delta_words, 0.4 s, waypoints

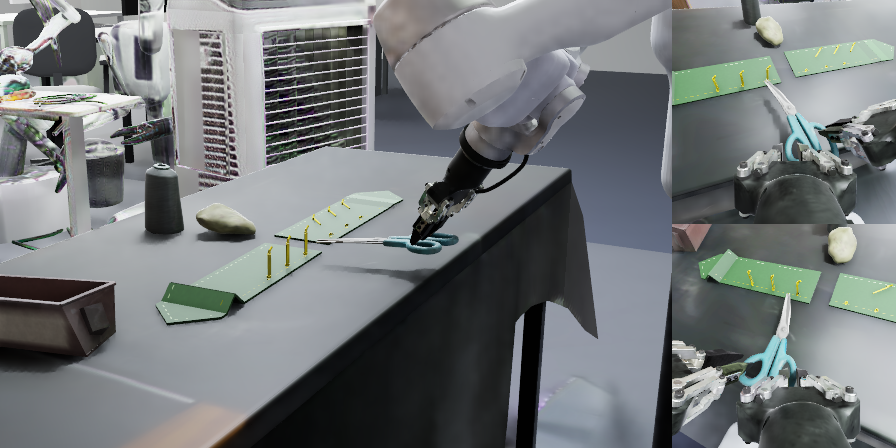R 134 384 1247, -54 84 -3, 7 7 99, 11. L 117 368 1178, -39 80 46, 68 -8 73, 21. Camera 433, 0 28 96, 100 0 0

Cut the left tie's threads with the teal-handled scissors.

R tipaway 0 close 11 L left 3 down 18 away 3 tipaway 0
